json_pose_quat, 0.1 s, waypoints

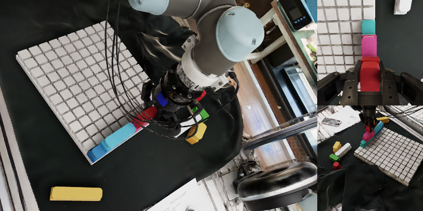R 631 -33 141, 0 0 -100, 97 24 0, 32. Camera 775 -386 768, -21 52 -83, 40 82 41
{"arm": {"position": [0.631, -0.033, 0.141], "rotation": [0.001, 0.615, 0.788, 0.001], "gripper": 0.032}}

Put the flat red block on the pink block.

{"arm": {"position": [0.630, -0.031, 0.137], "rotation": [0.001, 0.613, 0.790, 0.001], "gripper": 0.000}}
